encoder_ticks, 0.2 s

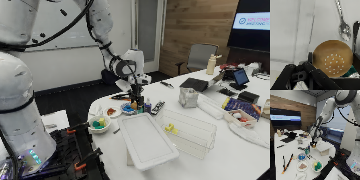R joints 22 29 -9 -130 11 158 4, 519 107 177, 0 0 -100, 2 100 0, 72. Camera 138 -520 655, 46 77 -45, 86 -51 0
2302,2373,1940,565,2178,3846,2088,72

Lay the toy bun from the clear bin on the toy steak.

2366,2355,1927,537,2190,3855,2199,32
